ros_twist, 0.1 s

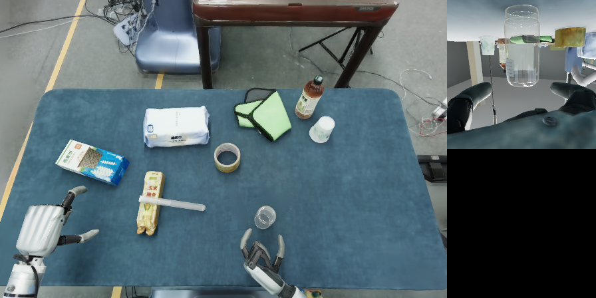R 282 -139 107, 96 -20 -18, 20 98 2, 75, tips -5 83 138, -10 147 145, -19 82 91, -37 86 78, -52 84 64. L 332 328 214, 49 -39 -78, 87 23 44, 94, tips -39 68 141, -41 151 157, -7 82 92, 3 93 75, 22 93 73. Camera 201 -33 895, 41 1 -91, 0 -100 -1

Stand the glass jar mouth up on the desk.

right_twist: {linear: {x: -0.005, y: 0.001, z: -0.032}, angular: {x: -0.04, y: -0.04, z: 0.03}}
right_gripper: {position: 0.082}
right_thumb: {thumb_x: 0.000, thumb_y: 0.000, thumb_z: 0.000}
right_index: {index_x: 0.000, index_y: 0.000, index_z: 0.000}
right_middle: {middle_x: 0.000, middle_y: 0.000, middle_z: 0.000}
right_ring: {ring_x: 0.000, ring_y: 0.000, ring_z: 0.000}
right_little: {little_x: 0.000, little_y: 0.000, little_z: 0.000}
left_twist: {linear: {x: 0.000, y: 0.000, z: 0.000}, angular: {x: 0.00, y: 0.00, z: 0.00}}
left_gripper: {position: 0.094}
left_thumb: {thumb_x: 0.000, thumb_y: 0.000, thumb_z: 0.000}
left_index: {index_x: 0.000, index_y: 0.000, index_z: 0.000}
left_middle: {middle_x: 0.000, middle_y: 0.000, middle_z: 0.000}
left_ring: {ring_x: 0.000, ring_y: 0.000, ring_z: 0.000}
left_little: {little_x: 0.000, little_y: 0.000, little_z: 0.000}
